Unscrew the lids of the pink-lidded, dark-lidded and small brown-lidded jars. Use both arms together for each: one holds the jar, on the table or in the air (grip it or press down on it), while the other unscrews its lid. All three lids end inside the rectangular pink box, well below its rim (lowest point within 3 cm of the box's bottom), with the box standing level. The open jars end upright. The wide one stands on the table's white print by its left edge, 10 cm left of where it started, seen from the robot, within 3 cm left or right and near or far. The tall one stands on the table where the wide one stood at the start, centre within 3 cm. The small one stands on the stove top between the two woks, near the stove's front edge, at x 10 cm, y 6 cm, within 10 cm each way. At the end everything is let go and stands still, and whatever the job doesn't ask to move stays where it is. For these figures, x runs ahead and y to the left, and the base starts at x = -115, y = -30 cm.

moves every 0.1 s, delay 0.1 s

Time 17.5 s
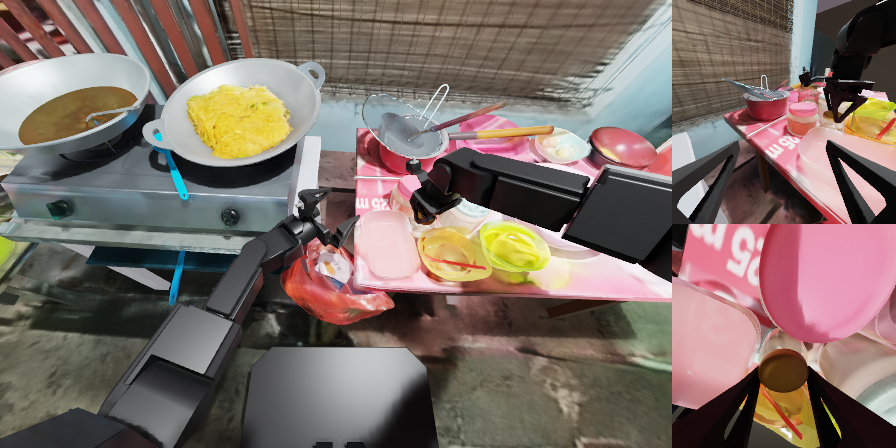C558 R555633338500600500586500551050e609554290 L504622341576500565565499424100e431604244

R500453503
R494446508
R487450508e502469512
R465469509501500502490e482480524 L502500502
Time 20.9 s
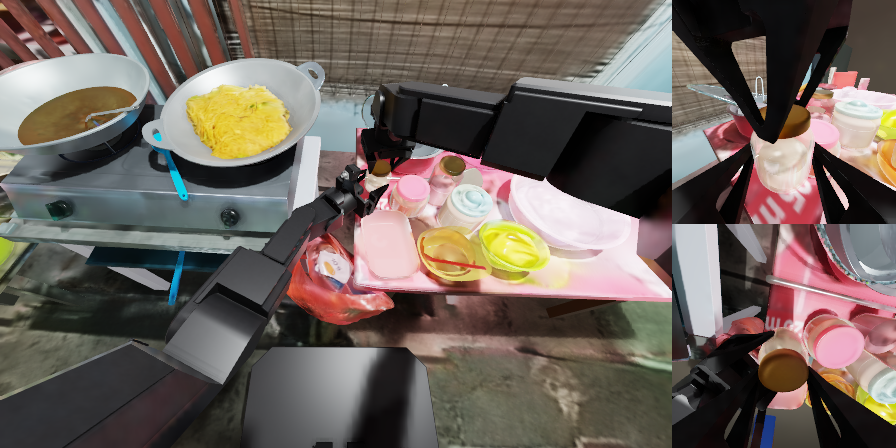C558 R525614359500600500598500518050e579541312 L526622360576501565565500424061e448598268

L498500500500499500481
R502499501501494499490
R502499501501487500490
R503500499500474500490e505485502
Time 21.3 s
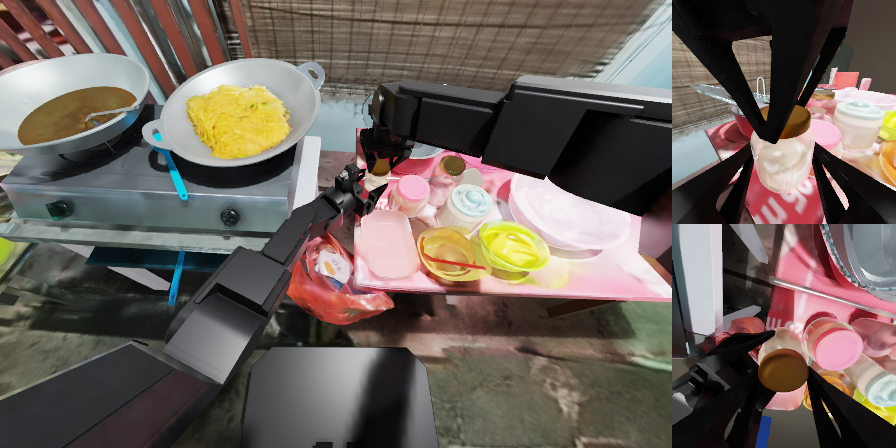C558 R525614359500600501597500525050e579539312 L525622361575500566566500425061e448598268

R504500499499464499490e505482502
R507500500499461498490 L502499499
R506501501500460499490 Le496497504
R507501502500460499490 Le495497505
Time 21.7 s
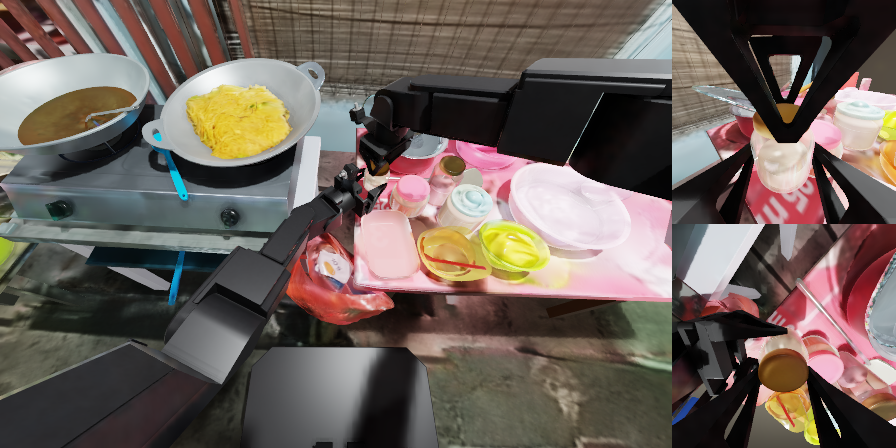C558 R525614359499600501569500573050e580534313 L525622361575500566566500425061e448598268

R506502501499460499490 L502502497
R504502504500461499490
R500500506501462499490
R500497505500473499490
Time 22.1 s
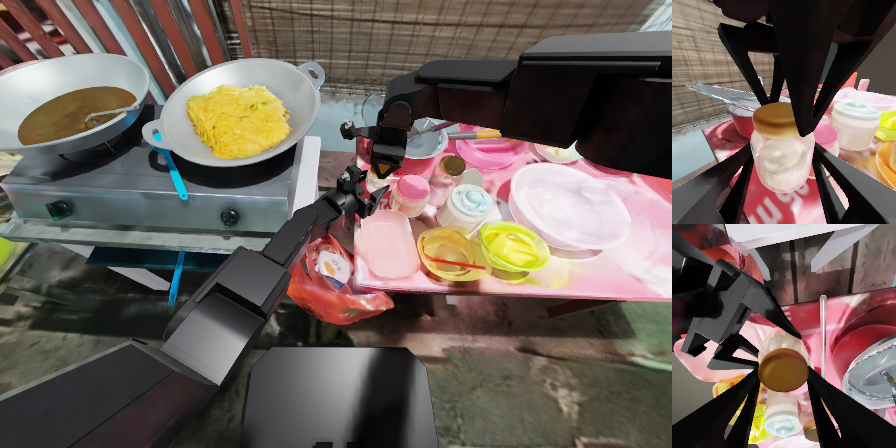C558 R526614359499600500511500599050e577529314 L526622360576500565565499424061e448598268

R501494504500483498490e490496503
R502487504501491499490e500495500
R499481503 L499497502
R501483501 L499498502
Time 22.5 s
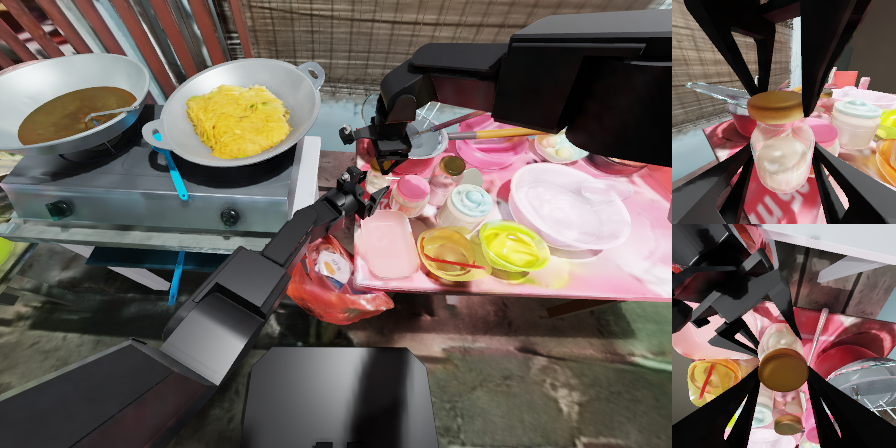C558 R526611360501600500487500599050e573526316 L526623359576501565565500424061e447598268

R500489500 L499498502
R504499498 L500498502e496496505
R505501499 L500498501e496497505
R505501499
